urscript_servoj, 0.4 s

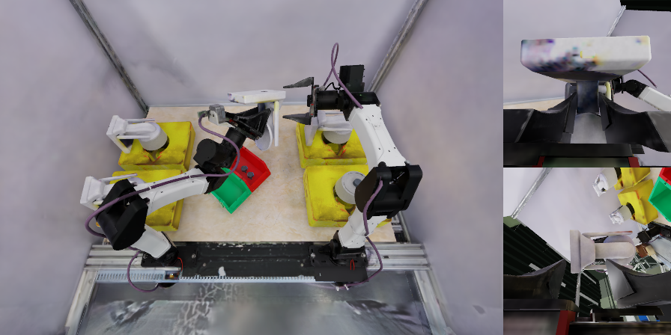R joints 3 101 100 -35 -73 91, 386 -116 378, 19 97 -17, -61 -2 -79, 81. L joints -46 91 56 63 -11 -27, 353 -36 380, 74 -49 47, -68 -56 48, 40. Camera -111 -23 857, 49 3 -87, 0 -100 -3
servoj([0.0456, 1.7675, 1.7458, -0.6106, -1.2754, 1.5817]) # right
rq_move(8) # right
servoj([-0.8023, 1.5856, 0.9786, 1.1052, -0.1904, -0.4708]) # left
rq_move(132) # left

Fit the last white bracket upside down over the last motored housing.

servoj([0.1111, 1.7512, 1.7086, -0.4291, -1.1756, 1.7235]) # right
rq_move(6) # right
servoj([-0.8023, 1.5856, 0.9786, 1.0999, -0.1904, -0.4709]) # left
rq_move(255) # left
